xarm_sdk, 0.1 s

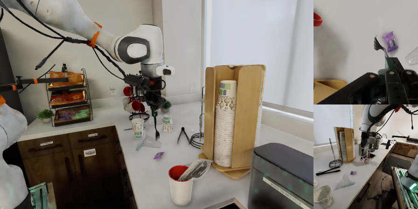R 523 2 282, 7 10 -99, -4 99 10, 3. Camera 138 -563 501, 56 79 -25, 81 -59 -5
arm.set_servo_cartesian([522.5, 1.5, 282.0, 174.4, 4.1, -178.3])
arm.set_gripper_position(25)

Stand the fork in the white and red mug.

arm.set_servo_cartesian([502.7, -36.1, 279.0, 177.4, 2.6, -172.8])
arm.set_gripper_position(0)
